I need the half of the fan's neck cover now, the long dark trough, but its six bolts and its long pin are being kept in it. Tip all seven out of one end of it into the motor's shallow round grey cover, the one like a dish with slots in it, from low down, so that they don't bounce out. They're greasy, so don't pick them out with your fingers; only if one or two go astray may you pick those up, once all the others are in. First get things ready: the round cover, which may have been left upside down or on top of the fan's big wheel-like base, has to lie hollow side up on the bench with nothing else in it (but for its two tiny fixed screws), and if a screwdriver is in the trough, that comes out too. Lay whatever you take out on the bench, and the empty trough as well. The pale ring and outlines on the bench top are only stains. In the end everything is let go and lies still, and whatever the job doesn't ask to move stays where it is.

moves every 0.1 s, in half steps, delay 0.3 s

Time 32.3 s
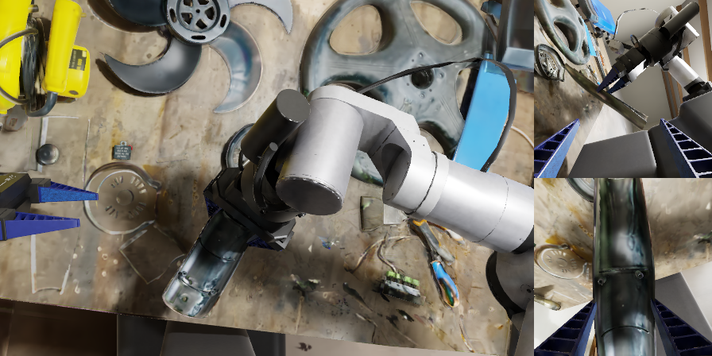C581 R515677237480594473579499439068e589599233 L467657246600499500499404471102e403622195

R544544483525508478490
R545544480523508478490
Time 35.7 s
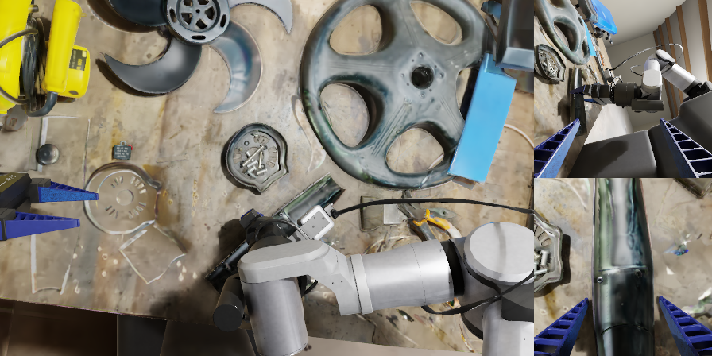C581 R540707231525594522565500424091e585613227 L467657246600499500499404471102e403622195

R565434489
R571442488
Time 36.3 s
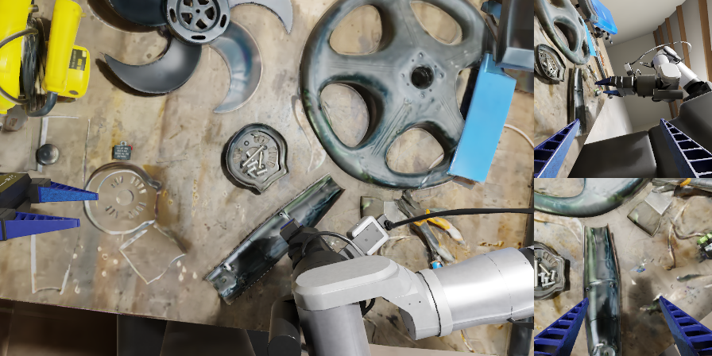C581 R557686228525594522565501424091e603597224 L467657246600499500499404471102e403622195

R496498503
R496498503
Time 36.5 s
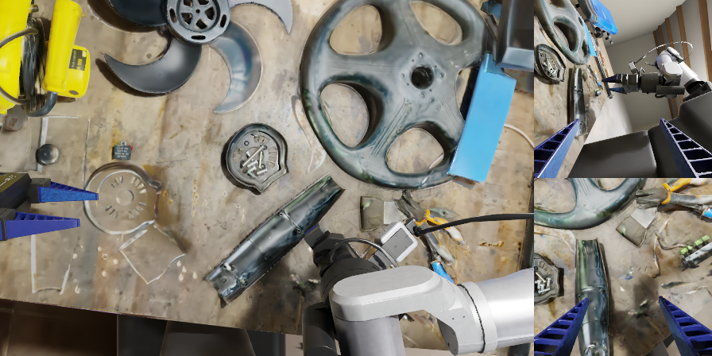C581 R562682227525594522565501424091e607593222 L467657246600499500499404471102e403622195

R498498502
R499498504
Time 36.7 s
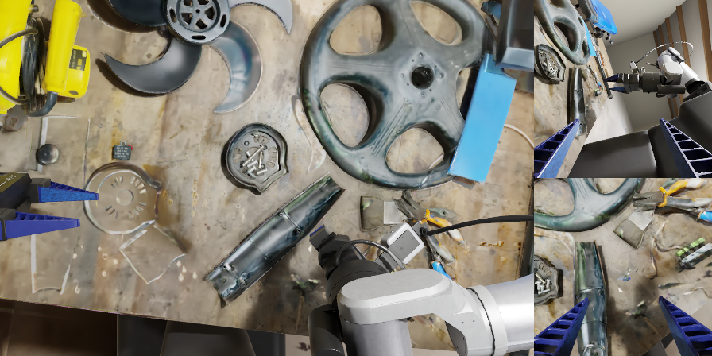C581 R562682227524594523565501424091e608592221 L467657246600499500499404471102e403622195

hold
hold
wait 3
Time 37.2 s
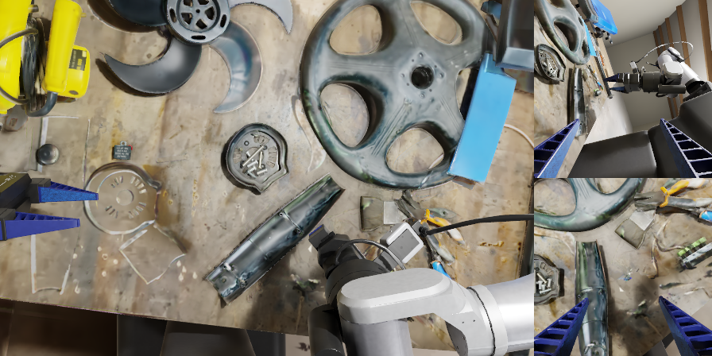C581 R562682227524594523565501424091e608592221 L467657246600499500499404471102e403622195

hold
hold
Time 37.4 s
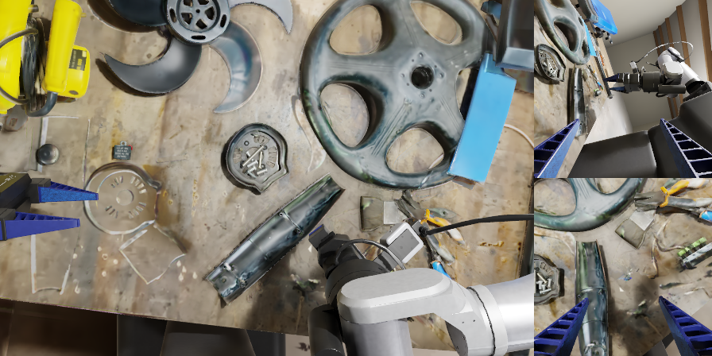C581 R562682227524594523565501424091e608592221 L467657246600499500499404471102e403622195

hold
hold
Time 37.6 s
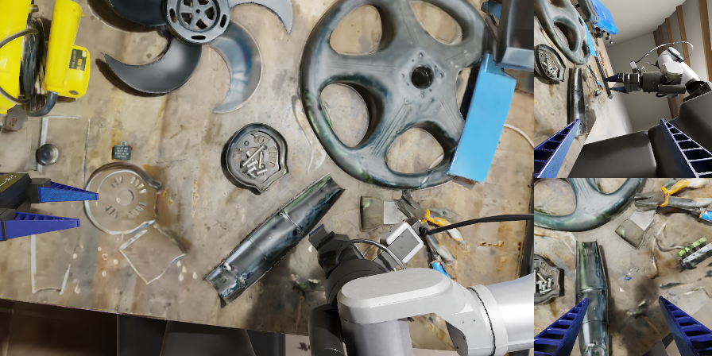C581 R562682227524594523565501424091e608592221 L467657246600499500499404471102e403622195

hold
hold
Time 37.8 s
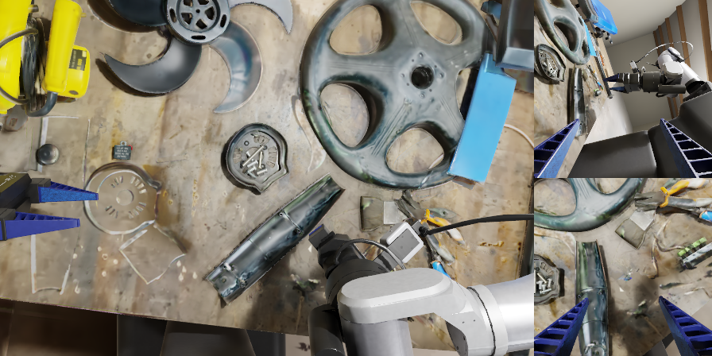C581 R562682227524594523565501424091e608592221 L467657246600499500499404471102e403622195

hold
hold
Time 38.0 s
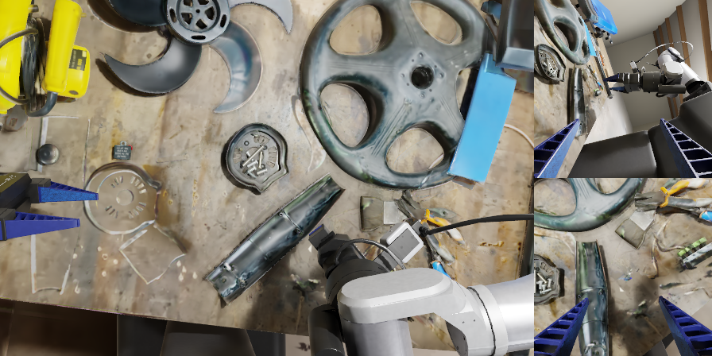C581 R562682227524594523565501424091e608592221 L467657246600499500499404471102e403622195

hold
hold
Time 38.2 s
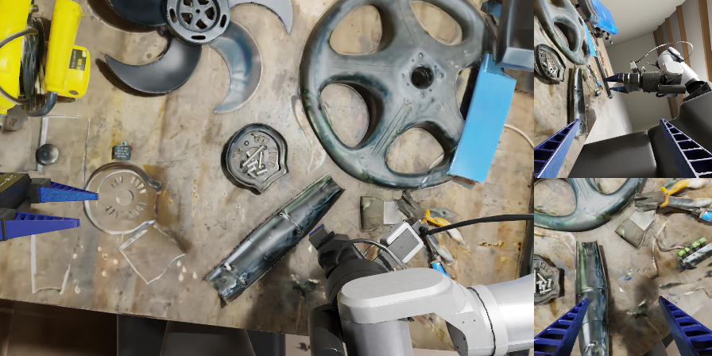C581 R562682227524594523565501424091e608592221 L467657246600499500499404471102e403622195

done
